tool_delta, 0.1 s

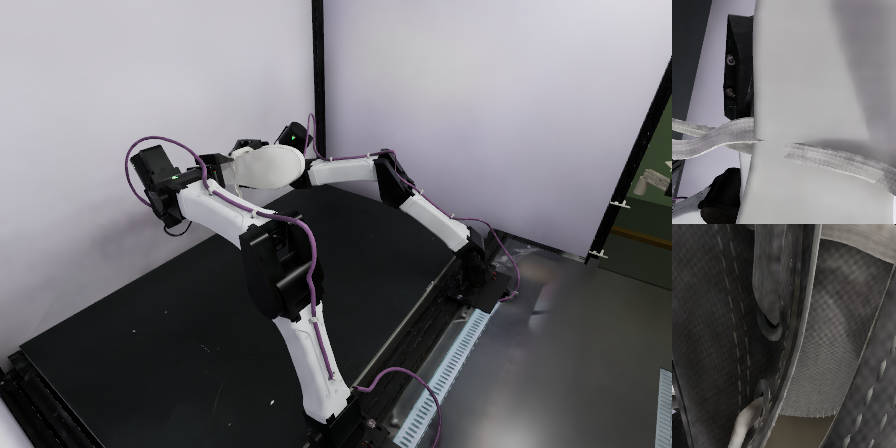R -228 380 827, -45 -18 -88, -6 -97 23, 67. L -227 386 775, 43 19 88, -15 -95 28, 87. Camera 740, 0 54 84, 100 1 0

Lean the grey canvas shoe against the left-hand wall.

R500500500500500500459 L492512498499501505500
